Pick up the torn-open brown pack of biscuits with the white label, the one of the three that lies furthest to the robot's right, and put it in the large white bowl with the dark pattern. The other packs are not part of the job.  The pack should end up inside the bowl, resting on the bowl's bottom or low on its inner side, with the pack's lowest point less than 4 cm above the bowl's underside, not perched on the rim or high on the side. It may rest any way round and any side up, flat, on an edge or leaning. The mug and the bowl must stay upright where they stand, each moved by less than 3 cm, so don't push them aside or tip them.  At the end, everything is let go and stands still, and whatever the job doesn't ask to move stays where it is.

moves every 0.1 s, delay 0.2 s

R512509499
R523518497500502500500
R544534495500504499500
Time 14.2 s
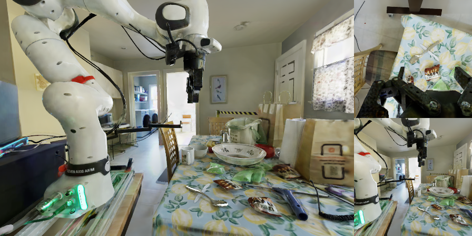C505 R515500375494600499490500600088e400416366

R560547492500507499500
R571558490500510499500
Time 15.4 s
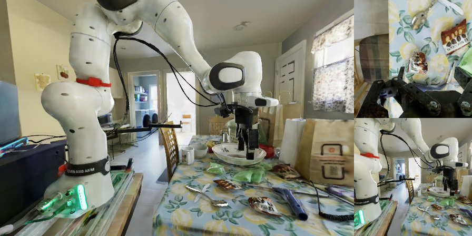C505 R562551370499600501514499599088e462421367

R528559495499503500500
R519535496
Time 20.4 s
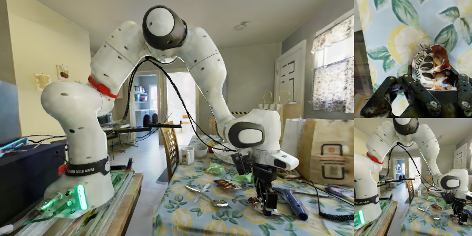C505 R575594367500600500522500598063e492447367

R498500500
R498500500
R498500500
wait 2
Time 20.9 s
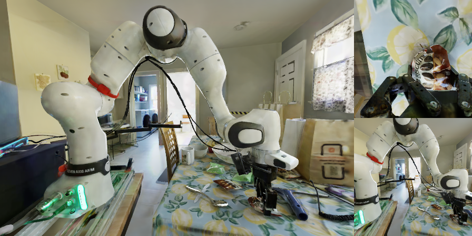C505 R575594367500600500522500598063e492447367

hold
R499491500
R499482500
R499463501
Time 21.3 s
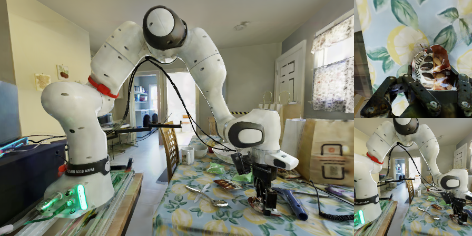C505 R575594367500600500522500598063e492447367

R501445503
R501429507
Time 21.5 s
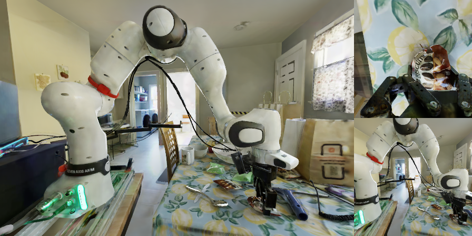C505 R575593367499600500522500598063e491446367

R500421510
R498425515
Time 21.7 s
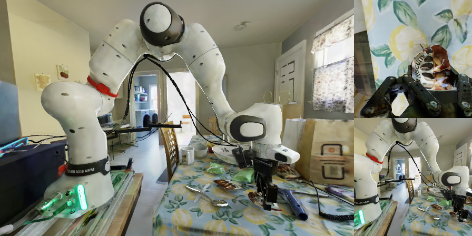C505 R576587367499600500521500598063e489443367

R496433518
R494456513
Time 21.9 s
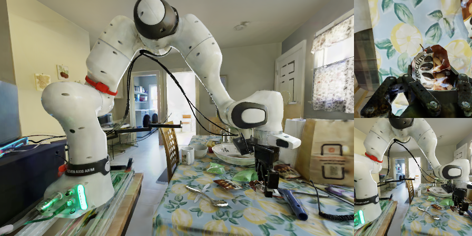C505 R577576369499600500521500598063e485438368

R493476507
R493491501
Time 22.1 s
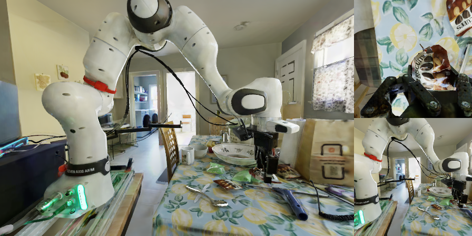C505 R578566372499600500521500598063e481434368

R494498498
R496498498
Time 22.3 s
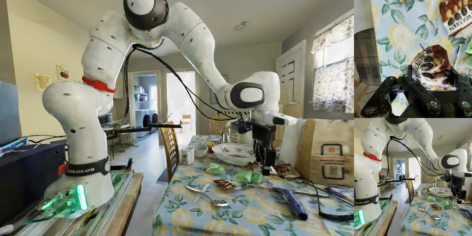C505 R577563374499600500521500598063e479432369

R500496499
R502495499
